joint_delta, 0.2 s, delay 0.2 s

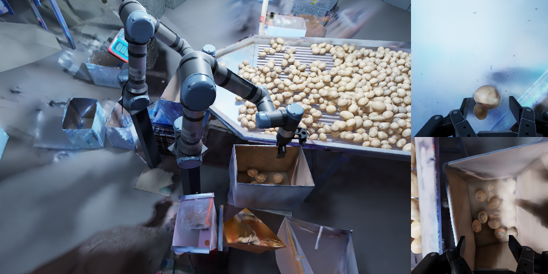R joints -126 -97 -121 -52 90 15, 293 -631 83, 0 0 -100, -78 -62 0, 75. L joints -108 -103 -125 -41 90 35, 396 -14 23, 0 0 -100, -79 -61 -1, 71. Camera -490 -894 1203, 41 43 -80, 72 -70 0

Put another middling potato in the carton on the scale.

R500500500500500500501 L501455484561500501496
